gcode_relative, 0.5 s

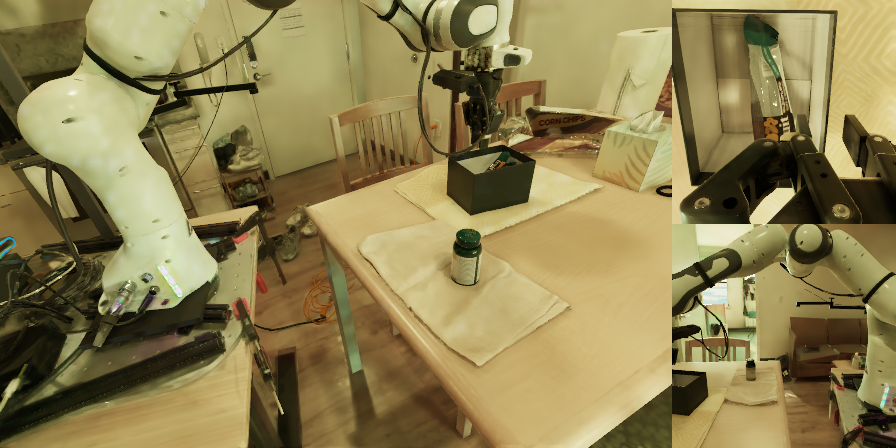R 735 152 144, 2 -1 -100, -2 100 -1, 30. Camera 278 -572 462, 8 84 -54, 97 -18 -14

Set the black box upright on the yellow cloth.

G91 G1 X-0.1 Y0.2 Z27.8 A-0.1 B0.2 C-0.1 S87.7
